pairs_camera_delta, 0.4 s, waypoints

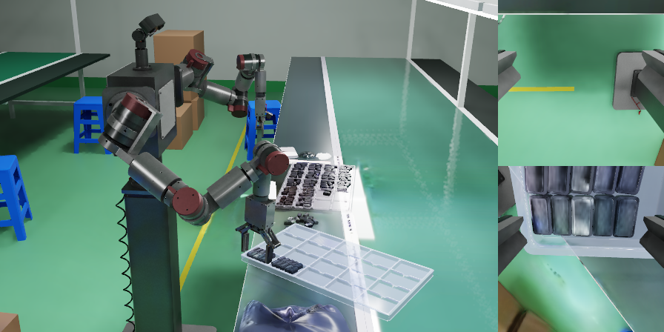R 22 280 1663, -6 92 38, 76 29 -58, 81. L 50 -112 2411, 0 95 32, -10 31 -94, 83. Camera 856, 0 -94 -34

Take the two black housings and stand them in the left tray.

R: grip=-17 | L: position x=+0 y=+0 z=+0 rotation rx=+0.1 ry=+0.0 rz=+0.0
